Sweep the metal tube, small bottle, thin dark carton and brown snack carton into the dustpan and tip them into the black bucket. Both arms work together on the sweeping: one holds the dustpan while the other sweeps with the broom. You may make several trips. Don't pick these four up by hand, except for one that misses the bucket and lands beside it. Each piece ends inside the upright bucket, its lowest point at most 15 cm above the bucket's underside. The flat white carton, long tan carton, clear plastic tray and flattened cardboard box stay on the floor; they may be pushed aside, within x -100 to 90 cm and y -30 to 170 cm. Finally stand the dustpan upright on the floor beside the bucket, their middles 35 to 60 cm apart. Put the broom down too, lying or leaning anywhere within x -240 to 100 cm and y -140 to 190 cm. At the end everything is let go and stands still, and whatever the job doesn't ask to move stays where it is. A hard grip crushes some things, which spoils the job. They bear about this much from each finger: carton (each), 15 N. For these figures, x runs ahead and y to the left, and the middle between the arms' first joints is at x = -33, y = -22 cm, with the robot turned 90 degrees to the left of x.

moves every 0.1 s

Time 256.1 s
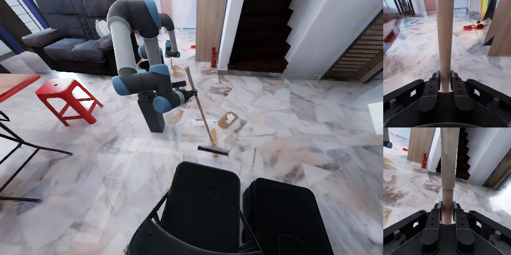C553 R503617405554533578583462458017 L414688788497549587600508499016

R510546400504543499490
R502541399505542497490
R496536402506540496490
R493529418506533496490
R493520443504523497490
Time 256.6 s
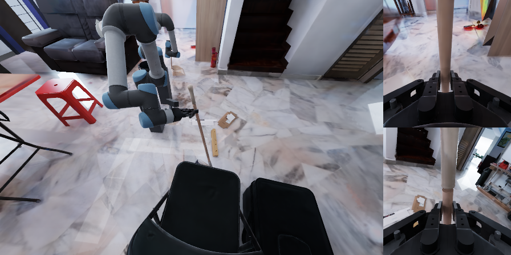C553 R505629377582528550557463427017 L414688788497549587600508499016

R495513466503514498490
R497508482502507499490
R499506492501503500490
R500504496
R500504499
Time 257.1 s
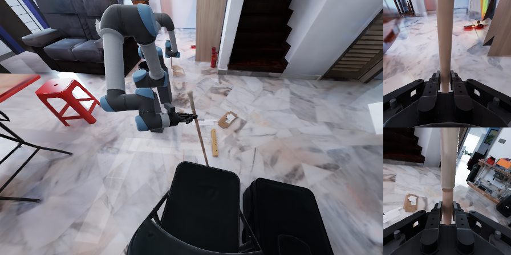C553 R504630370586527543550463422017 L414688788497549587600508499016

R500503500
R500503500
hold
hold
hold
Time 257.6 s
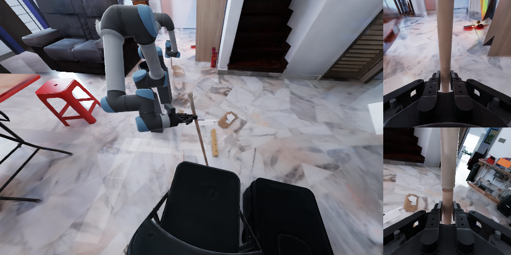C553 R504631370586527543550464421017 L414688788497549587600508499016

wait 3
R499501495 L500501500
R498504490500499499490 L500502500
R497504488 L500503500
R496506484 L500505500
R495507481501499499490 L500506500
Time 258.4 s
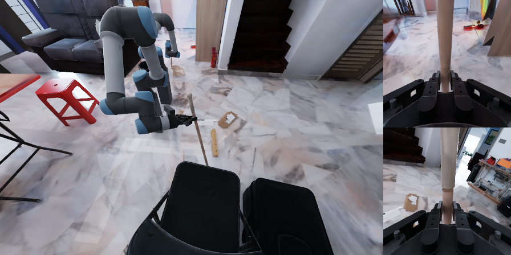C553 R503633368586526544551464422017 L414688788497549587600508499016

R494508479 L500507500
R493508478502499499490 L500508500
R492508477 L500509500
R492508478 L500509500
R491507478502499498490 L500509500
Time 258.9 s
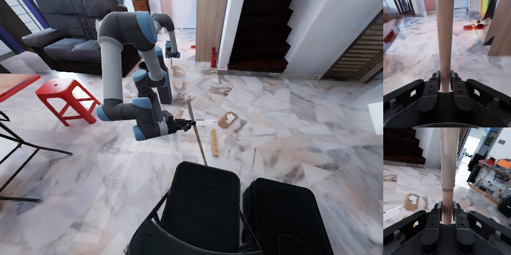C553 R501635362586525545551465422017 L414690788497549587600508499016

R490505478 L500509500
R489504478502499498490 L500508500
R488503477502500498490 L500508500
R487503477503500498490 L500508500
R487503477503500497490 L500508500
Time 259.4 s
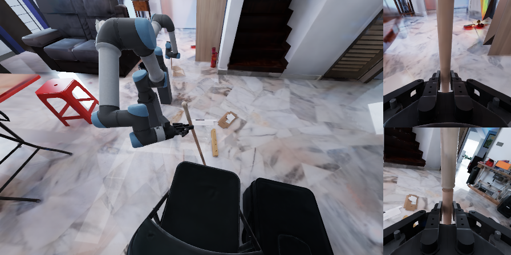C553 R498637356586522546551465421017 L414691788497549587600508499016

R488503480503500498490 L500508500
R488502481503500498490 L500507500
R487502481503500498490 L500506499
R486502480503500497490 L500505499
R485502479503501497490 L500505499
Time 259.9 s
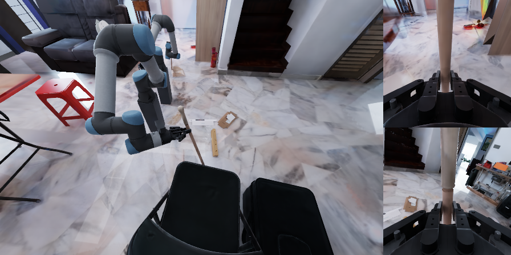C553 R494637350586518547550467420017 L414693788497549587600508499016

R484501479504501497490 L500505500
R484501479504501497490 L500505500
R485501481504501497490 L500504500
R485502481503501497490 L500503500
R485502481503501497490
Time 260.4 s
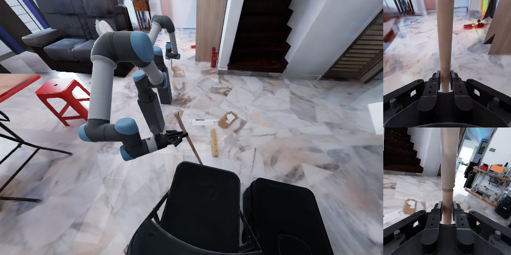C553 R490638344587513547549468419017 L414694788497549587600508499016

R485502480503500497490
R485502479504500497490
R485503479504500497490
R486502482504500498490
R487503483503501498490
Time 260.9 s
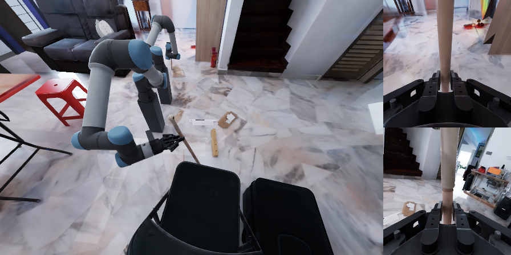C553 R486639339588509547548470417017 L414694788497549587600508499016

R487503484503501498490
R490502487
R493501491
R496501494501500499533 L500499500501500500535
R498500496501500499533 L500499500501500500535
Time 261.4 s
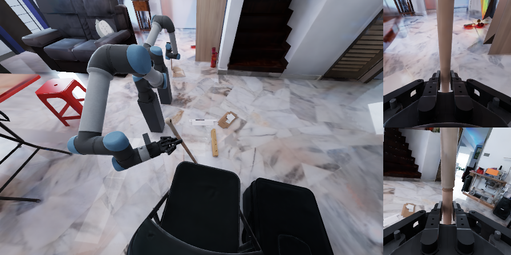C553 R483639335588507547547471416017 L414694788497549587600508499016

R498500498500500500533 L500499500501500500535
R499500498500500500533 L500500500500500500535
R499500499500500500526 L500501500500500501532
R499500499500500500511 L500502499500500501517
L500502499
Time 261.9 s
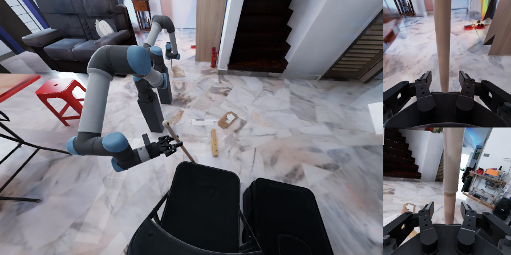C553 R483639335588506547547471416050 L414693789497548588600508499051

L501502499
L501502500
hold
hold
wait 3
R496495500500500500534 L500495496497499500534
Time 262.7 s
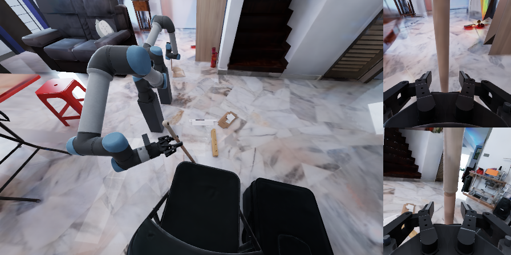C553 R483639335588506547547471416051 L414694788496548588600509499051

R490490499500500500534 L500489493495499500534
R478476496500500500534 L500476484489499500534
R467463493500500500534 L500464477485499500534
R457451491499500500521 L501453470481498500526
R450443489499500500507 L501446465478498500510
